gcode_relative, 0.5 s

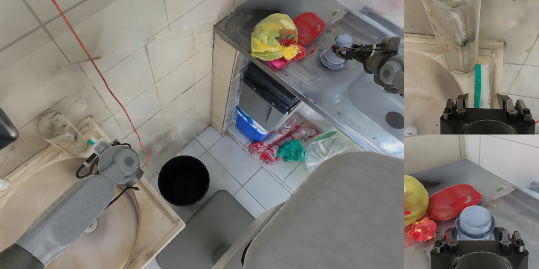R 261 -826 103, 66 -48 -58, -59 -81 0, 65. L 582 67 35, 63 7 -77, 12 -99 0, 56. Camera 142 28 871, 28 -27 -92, -70 -72 0

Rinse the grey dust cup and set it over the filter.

T1 G91 G1 X0.4 Y0.1 Z-13.2 A0.0 B0.0 C0.0 S24.0
T2 G91 G1 X0.7 Y-0.6 Z-0.3 A0.0 B0.0 C0.0 S55.5
